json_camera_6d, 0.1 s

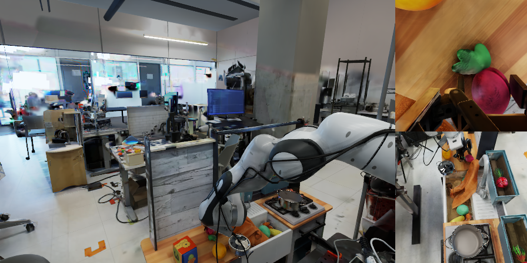R 66 496 984, -22 84 51, -92 -35 18, 57. Camera 886, 0 -97 -22
{"arm": {"position": [0.066, 0.496, 0.984], "rotation": [-0.324, 0.427, -0.844, -0.921, -0.346, 0.179], "gripper": 0.057}}

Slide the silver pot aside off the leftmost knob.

{"arm": {"position": [0.065, 0.491, 0.983], "rotation": [-0.326, 0.413, -0.851, -0.920, -0.347, 0.184], "gripper": 0.056}}
